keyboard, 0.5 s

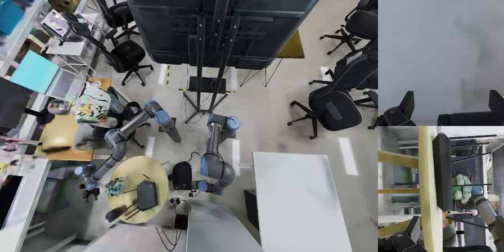R -201 1303 -219, -99 -1 -12, 0 -100 4, 87. L -904 1192 -322, 26 -5 -96, 10 100 -2, 88. Camera 2058, -4 96 29, 100 5 0

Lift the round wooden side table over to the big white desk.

R> a23 f27 s42 i2 q6 L> a11 f108 w50 i1 e3 j4
